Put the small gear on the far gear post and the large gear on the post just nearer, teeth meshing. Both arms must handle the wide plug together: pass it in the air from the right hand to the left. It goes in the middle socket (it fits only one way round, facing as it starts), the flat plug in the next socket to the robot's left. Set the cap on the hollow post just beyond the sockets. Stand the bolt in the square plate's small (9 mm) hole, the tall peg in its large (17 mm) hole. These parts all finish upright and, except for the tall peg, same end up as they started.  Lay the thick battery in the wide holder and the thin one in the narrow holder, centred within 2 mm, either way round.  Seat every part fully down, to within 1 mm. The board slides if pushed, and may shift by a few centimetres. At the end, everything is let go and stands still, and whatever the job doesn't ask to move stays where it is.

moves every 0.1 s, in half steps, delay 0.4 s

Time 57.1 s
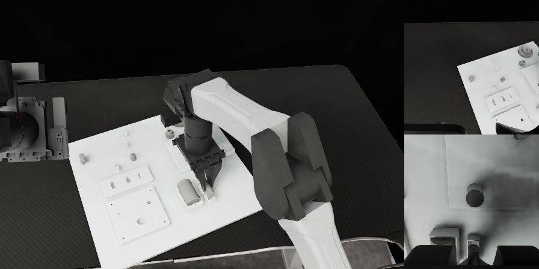C546 R501674372499600502589500545012 L427628361494569573600500508074

R500506500
R500506500
R498506500
R498506500
R498504500
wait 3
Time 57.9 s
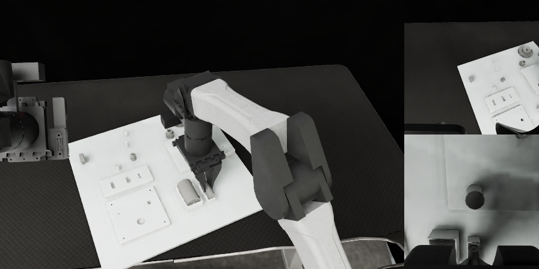C546 R501675372499600502589500545012 L427628361494569573600500508074

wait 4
R498498502
R498496504
R498496506
R500498504502500502490
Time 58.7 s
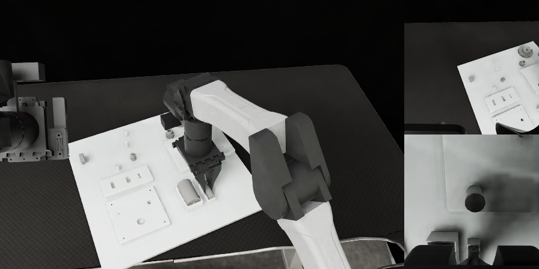C546 R501676372499600502589500545012 L427628361494569573600500508074

R500500504
R498502504506500502490
R498504502508500505490
R498506502510500505490
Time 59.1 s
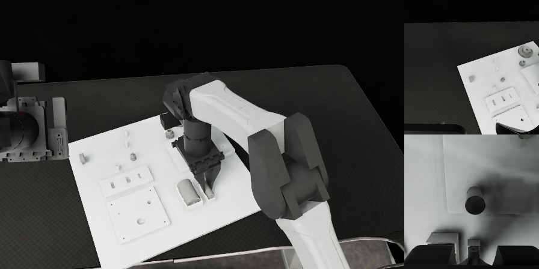C546 R501676372499600501589500545012 L427628361494569573600500508074

R498502504512500507490
R498502504510500505490
R498502504508500505490
R498502504506500502490
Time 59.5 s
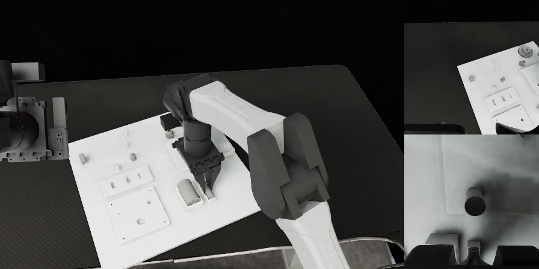C546 R501677372499600502590500545012 L427628361494569573600500508074

R500502504
R500502504
R500502504
R498502504
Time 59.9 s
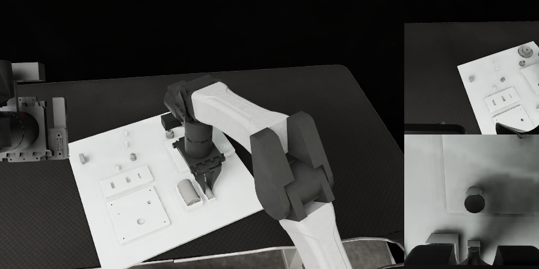C546 R501676372498600504590500544012 L427628361494569573600500508074

R500502504
R500502504
R500502504
R500502504
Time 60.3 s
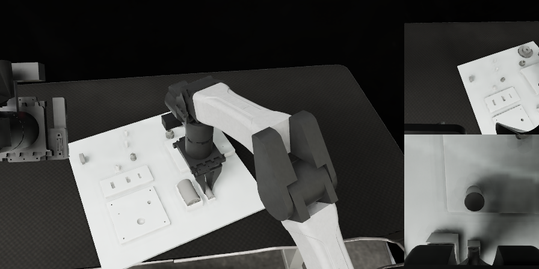C546 R501676372497600505590501544012 L427628361494569573600500508074

R500502504
R500502504
R500498504502500500514
R500496504502500500512
R500496504502500500512
R504496504
R502484506504498502500
R501470508506498504500
R499448510512498507500
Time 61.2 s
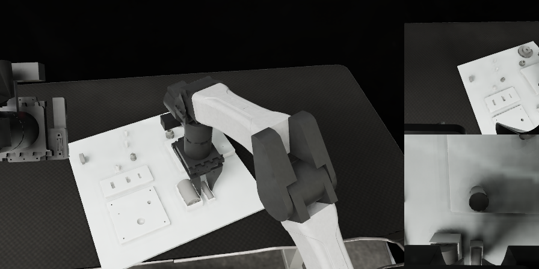C546 R500676372496600505590501544025 L427628361494569573600500508074

R497426512515500511500
R497406512521500514500
R499390508521500514500
R504408502515498509500
R506436496508498505500
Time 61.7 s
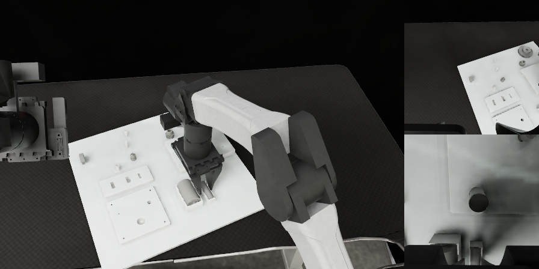C546 R499676372496600507590501544023 L427628361494569573600500508074

R509460493
R511470493
R511470493
R511470493
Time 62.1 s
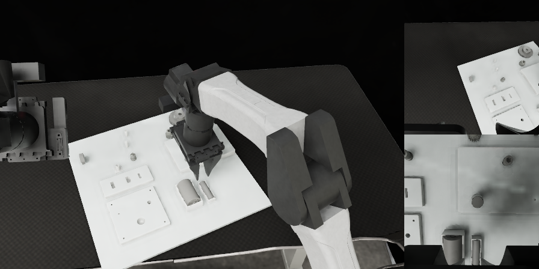C546 R498666375489598517590502544023 L427628361494569573600500508074

R511470493
R509470493
R507472492
R504480494
R502492494
hold
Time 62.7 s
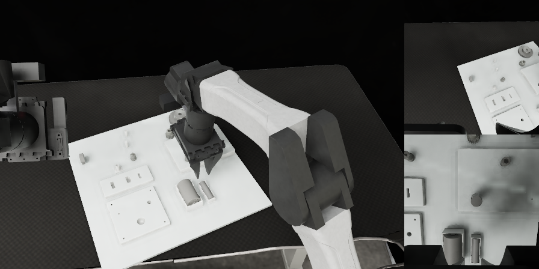C546 R498665375489598517590502544023 L427628361494569573600500508074

R500506498
R498508500
R498506500
R498508500
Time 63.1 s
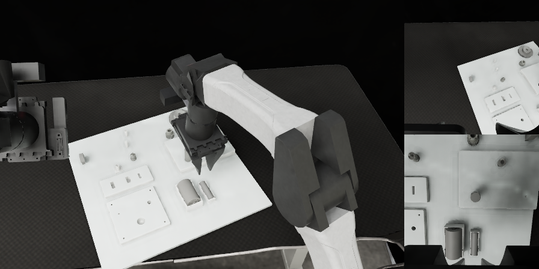C546 R499661374489598518589502545023 L427628361494569573600500508074

R498506500
R498506500
R498506500
R498506500
R498506500
R491494515506498502500
R486484531512496507500
R472474556525492514500
R462472575535490519500
R467482568531492516500
R467482570535492519509
R466484572539492521509
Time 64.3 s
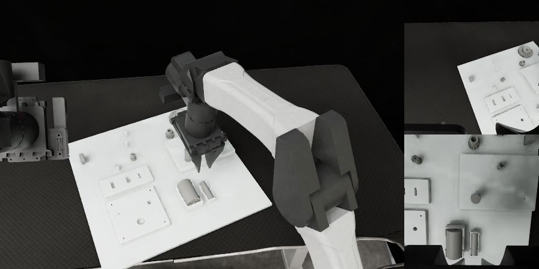C546 R498659376487597520589502546023 L427628361494569573600500508074

R474488556531494516505
R483496543525494514500
R487500535521494512500
R492510525515496509500
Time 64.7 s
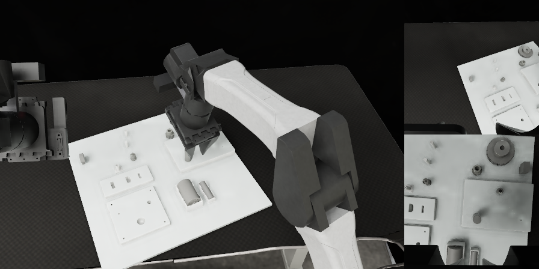C546 R494657384480593532587502550031 L427628361494569573600500508074

R494512522512498507500
R493510517510498507500
R493510515508498507500
R495512512506498504500
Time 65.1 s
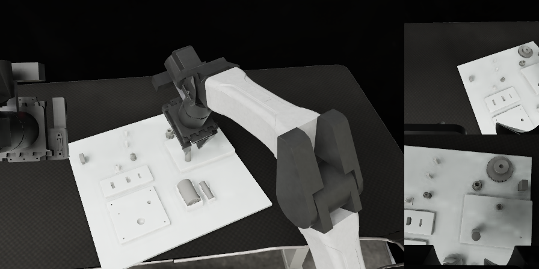C546 R492660388476589539585501552032 L427628361494569573600500508074

R497514510
R499518508
R500522506
R500516506
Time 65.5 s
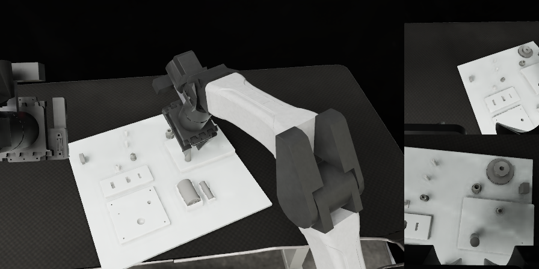C546 R491662390474588541585500553032 L427628361494569573600500508074

R497510508
R497508508
R500508506
R500508504
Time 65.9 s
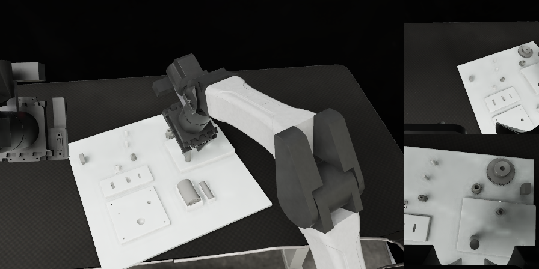C546 R491664390474587541585500553032 L427628361494569573600500508074

R500508504
R500506502
hold
hold
